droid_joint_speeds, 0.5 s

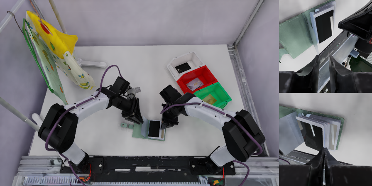R joints 39 89 53 -41 -13 47, 180 -79 52, 3 32 -95, -12 -94 -32, 0. L joints -32 94 57 -31 41 -30, 195 31 90, -13 -70 -70, -13 -69 71, 17. Camera -134 2 972, 48 3 -88, 1 -100 -3

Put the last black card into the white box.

[0.00, 0.03, -0.05, 0.08, 0.00, 0.00, 1.00, 0.00, 0.07, -0.10, 0.16, 0.00, 0.02, 0.79]
